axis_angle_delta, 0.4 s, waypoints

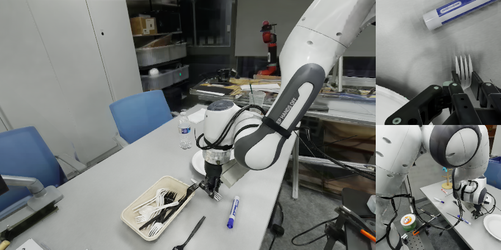R 581 -30 17, 7 -2 -100, 24 97 0, 21. Camera 365 404 535, 52 -73 -44, -83 -55 -7

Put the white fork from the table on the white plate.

position: 1.2 -4.0 7.8; rotation: 0.01 -0.01 -1.00 20.4; gripper: 0.0
